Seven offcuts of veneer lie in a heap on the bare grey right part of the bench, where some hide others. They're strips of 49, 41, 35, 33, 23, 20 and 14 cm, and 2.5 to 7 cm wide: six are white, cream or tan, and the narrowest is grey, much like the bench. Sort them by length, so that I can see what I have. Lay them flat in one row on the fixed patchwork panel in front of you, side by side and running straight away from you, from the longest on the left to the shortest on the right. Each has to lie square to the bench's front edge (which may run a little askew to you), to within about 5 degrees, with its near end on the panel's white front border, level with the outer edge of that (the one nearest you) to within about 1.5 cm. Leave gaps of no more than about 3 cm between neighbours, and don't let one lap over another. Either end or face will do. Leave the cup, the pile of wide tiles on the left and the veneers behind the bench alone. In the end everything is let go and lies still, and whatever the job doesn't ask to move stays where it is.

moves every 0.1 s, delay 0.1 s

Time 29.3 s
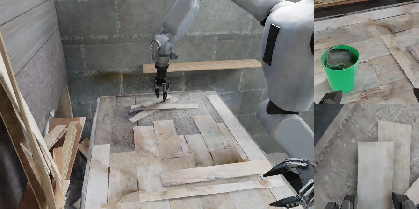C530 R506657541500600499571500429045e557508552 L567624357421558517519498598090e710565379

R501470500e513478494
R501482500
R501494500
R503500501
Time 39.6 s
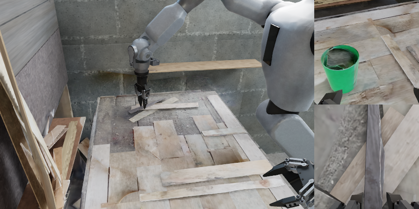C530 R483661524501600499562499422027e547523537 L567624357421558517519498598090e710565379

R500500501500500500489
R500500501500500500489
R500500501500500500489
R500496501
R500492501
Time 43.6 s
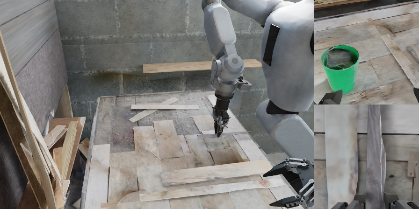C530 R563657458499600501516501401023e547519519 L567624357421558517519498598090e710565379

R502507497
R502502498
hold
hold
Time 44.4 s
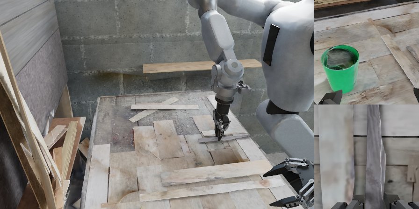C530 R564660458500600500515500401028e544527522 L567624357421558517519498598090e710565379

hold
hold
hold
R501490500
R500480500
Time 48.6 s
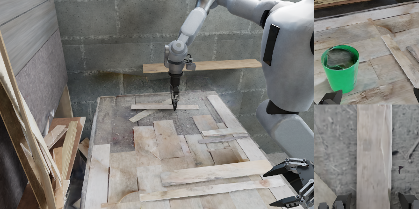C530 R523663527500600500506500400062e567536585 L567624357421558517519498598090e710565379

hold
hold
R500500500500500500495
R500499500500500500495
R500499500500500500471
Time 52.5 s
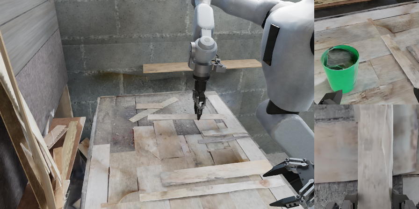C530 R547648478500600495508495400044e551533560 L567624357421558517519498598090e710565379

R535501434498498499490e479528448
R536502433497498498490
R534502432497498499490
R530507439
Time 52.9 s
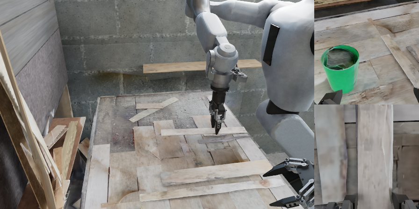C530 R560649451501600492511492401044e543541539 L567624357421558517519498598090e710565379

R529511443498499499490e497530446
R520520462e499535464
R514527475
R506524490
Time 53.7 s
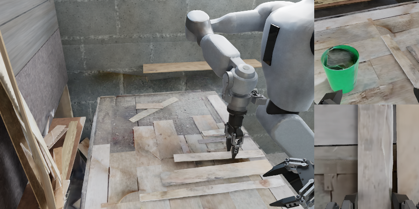C530 R570659431501599489512489401044e542560519 L567624357421558517519498598090e710565379

R501502500
R502501500
R502501500
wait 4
R500501501500500500514
R500501500500500500508
R500500500500500500505
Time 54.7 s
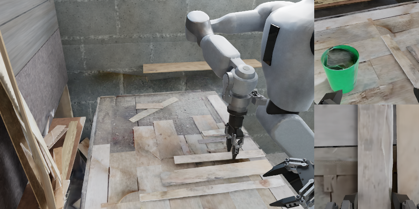C530 R571660431501599489512489401048e542560519 L567624357421558517519498598090e710565379

hold
hold
hold
R499491501
R499481502
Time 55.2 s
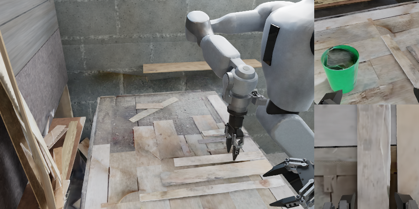C530 R571660431502599490512490401052e542560520 L567624357421558517519498598090e710565379

R490472511
R482468520
R467476535501501501500
R459484544e503473549
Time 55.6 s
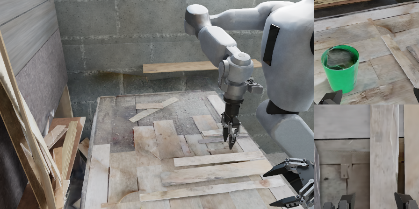C530 R566650437502599490512490401052e542554528 L567624357421558517519498598090e710565379

R454493551501502501506e507475552
R452497551501502502506
R453500552502502501508
R453499551502502501506
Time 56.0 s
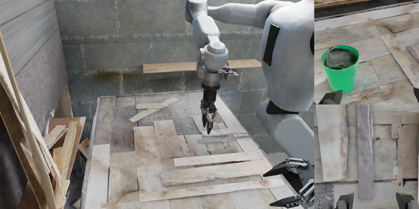C530 R548647457500600491511491401056e544546548 L567624357421558517519498598090e710565379

R451499551502502502508
R451499551502502502506
R451500551502503501508
R450499551502503501505e514491526
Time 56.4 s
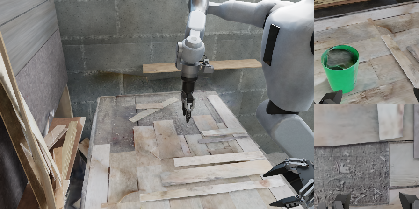C530 R529647477499600494509494401065e550543563 L567624357421558517519498598090e710565379

R450499552502503502506e514493523
R450499553502503502500
R451500552501503501500
R450499552501503501500
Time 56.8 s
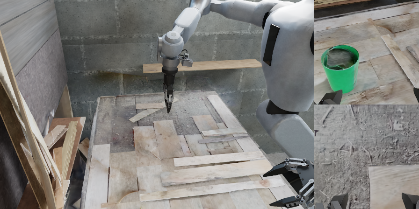C530 R510647498497600497507497400070e555542572 L567624357421558517519498598090e710565379

R450500553502503502500
R451501553502503501500
R457507548
R460511545501503501500
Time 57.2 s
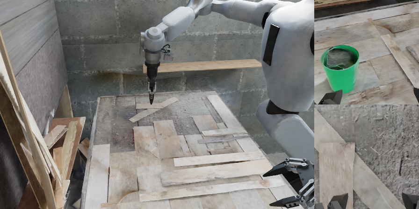C530 R492648517496600498505498400071e557541574 L567624357421558517519498598090e710565379

R472517534502502501500e488467471
R480520529504501502500
R493521514
R499516503
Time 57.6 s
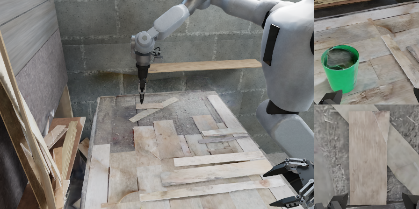C530 R482655529494600499503500400071e554534567 L567624357421558517519498598090e710565379

R500507499
R500502500
hold
Re499497496
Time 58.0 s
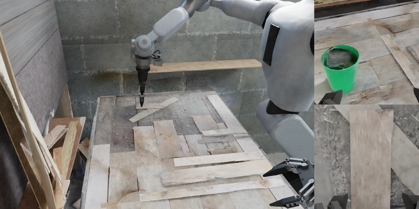C530 R482658529495600500503500400071e553536566 L567624357421558517519498598090e710565379

R499502502
R499503503
R499504504
R501504503
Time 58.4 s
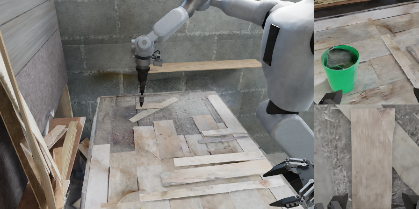C530 R481658529494600500503500400071e553535566 L567624357421558517519498598090e710565379

R501505502
R501506501e497496492
R501507501e496495490
R499505502
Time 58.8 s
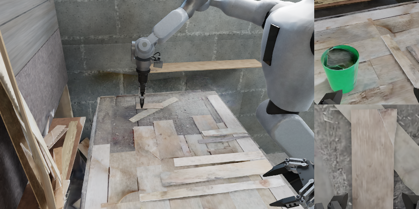C530 R482661530495600499503499400071e552536565 L567624357421558517519498598090e710565379

R498505502
R500504500
R501505500e497496491
R500506500e496495489
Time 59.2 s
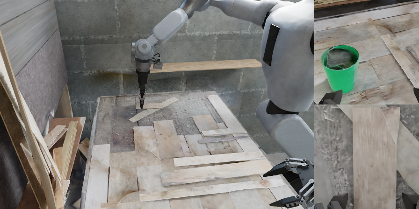C530 R482662530495600499503500400071e551535563 L567624357421558517519498598090e710565379

R499503502
R499503502
R500505502
R500500500
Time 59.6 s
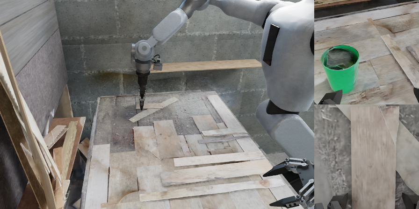C530 R481663530494600499503500400071e550534561 L567624357421558517519498598090e710565379

R500500500
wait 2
R501500500
R501499500
R500499500500500500472
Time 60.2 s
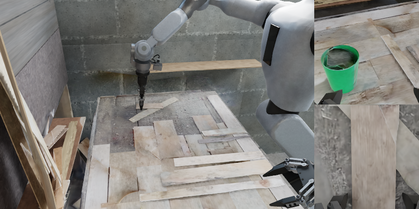C530 R481663530494600500503500400071e550534561 L567624357421558517519498598090e710565379

R500499500500500500472
R500499500500500500479
R501500500500500500489
R501500500500500500489
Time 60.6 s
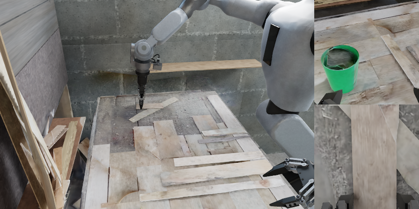C530 R481663530494600500503500400055e550533561 L567624357421558517519498598090e710565379

R501500500500500500489
R501496500
R501492500
R499481500e503482497
R497471501e505476497
R496467500
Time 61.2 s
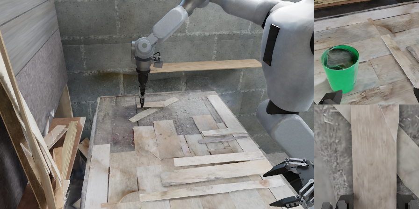C530 R482659530495600499503500400055e551530560 L567624357421558517519498598090e710565379

R497468501
R498480501
R497491501
hold
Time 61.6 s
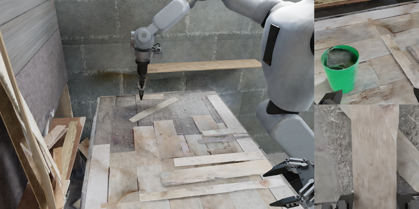C530 R481649529495600500503500400055e553523561 L567624357421558517519498598090e710565379

R498499501
R498499501
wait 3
R508499496
R516500491
R533500483
R545501478500498499490
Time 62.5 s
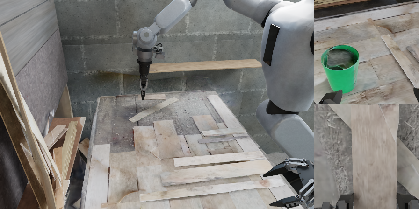C530 R485649528494600500502500400055e555521562 L567624357421558517519498598090e710565379

R558501471500497499490
R563501469500497499490
R567501468499496499490
R566501468499496499490
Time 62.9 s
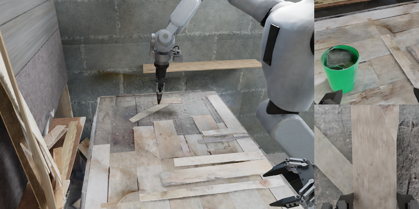C530 R506649517493600500505500400055e559515564 L567624357421558517519498598090e710565379

R567501468500497498490e505499507
R566500467500496499490e501503504
R567500465499496499490
R568501467500496498490
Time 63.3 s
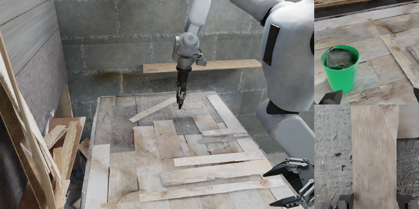C530 R530649505493600499508500400055e560514565 L567624357421558517519498598090e710565379

R565501468500496499490
R565502468500496499490e486513485
R561509472500496498490e481522483
R554515473499497498490
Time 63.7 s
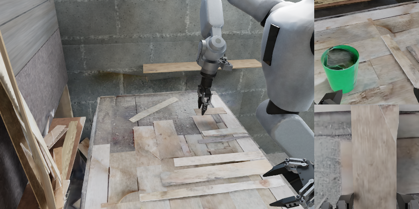C530 R554650492493600500511500401055e556515559 L567624357421558517519498598090e710565379

R536522484
R522527492
R509522498
R504516500e494519499
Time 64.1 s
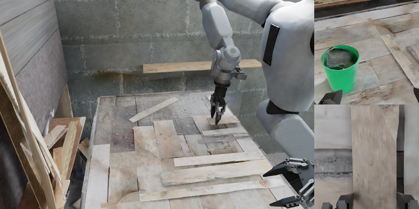C530 R566658486494600499513500401055e549524551 L567624357421558517519498598090e710565379

R501508500e497512503
R502503499
hold
hold
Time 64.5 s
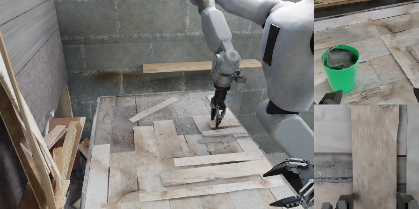C530 R567661487495600499513500401055e548528551 L567624357421558517519498598090e710565379

hold
hold
R501500500500500500514
R501500500500500500508
R501500500500499500505
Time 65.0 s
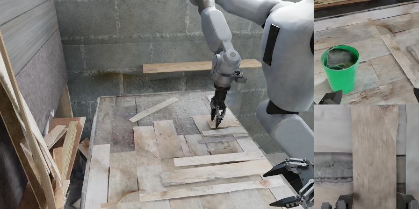C530 R567661486495600499513500401060e548528551 L567624357421558517519498598090e710565379

hold
hold
hold
R501490500
R501480500
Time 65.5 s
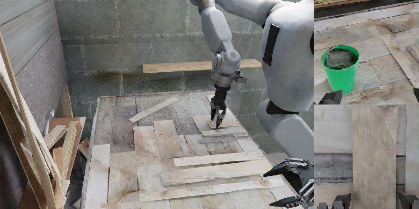C530 R567660486495600499514500401063e549527551 L567624357421558517519498598090e710565379

R489471505500498500500
R478468511500496500500
R456475521500493501500e525484541
R441484528500489501500e525494544
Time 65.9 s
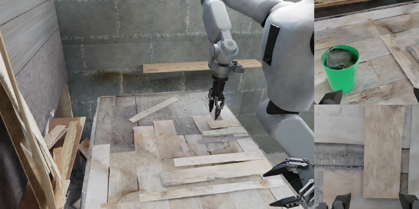C530 R562650490496600499520500402063e554520559 L567624357421558517519498598090e710565379

R433493534500488500500
R432497534500486500500
R431499536501485500500
R432499536501485499500
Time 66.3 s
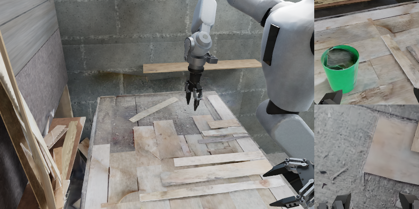C530 R538647502497600499542500409063e561518571 L567624357421558517519498598090e710565379

R433501536501485499500e498485487
R433501536500486499500
R435503539503487500500
R437508540503490501500e485495467
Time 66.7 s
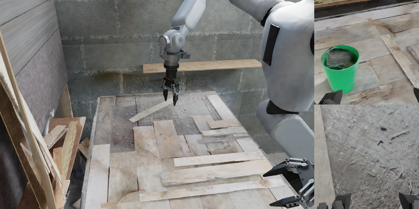C530 R513648514500600497562498422063e560515566 L567624357421558517519498598090e710565379

R457518528502494501500
R475526518501496500500
R491524507e488508480
R496516503e491499477
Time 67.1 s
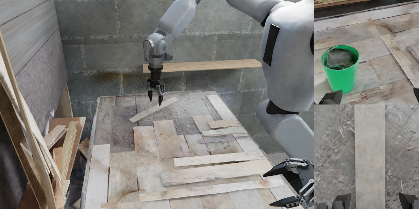C530 R499656522500600499570499428063e555517557 L567624357421558517519498598090e710565379

R499507503
R498501504
R499500502
hold
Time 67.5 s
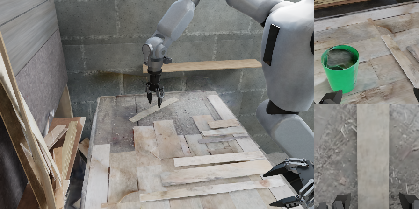C530 R498659523500600499570499428063e552517552 L567624357421558517519498598090e710565379

hold
R499502501
R499504501
R500505501e497495483
R500506501e496494479
R499504503
R498504503
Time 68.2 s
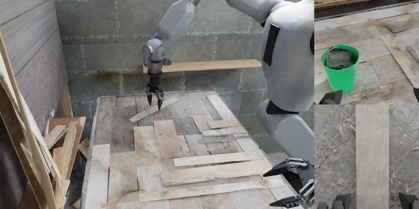C530 R498661523500600499570499428063e551516547 L567624357421558517519498598090e710565379

R499506501
R500507501e497501490
R500504501e498499489
R500504501
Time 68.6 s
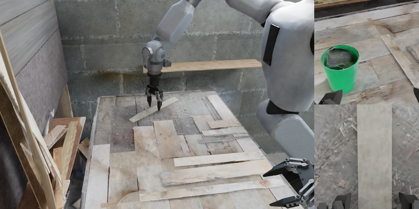C530 R498663523500600499570499428063e550517545 L567624357421558517519498598090e710565379

R500500500
R500500500
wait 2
R500500500500500500495
R500499500500500500495
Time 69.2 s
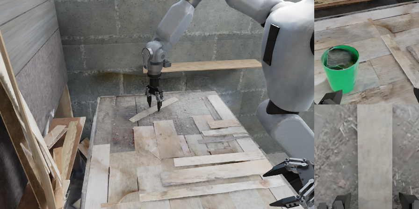C530 R498663523500600499570499428063e550516544 L567624357421558517519498598090e710565379

R501499500500500500472
R501500500500500500474
R501500500500500500481
R500501500500500500489
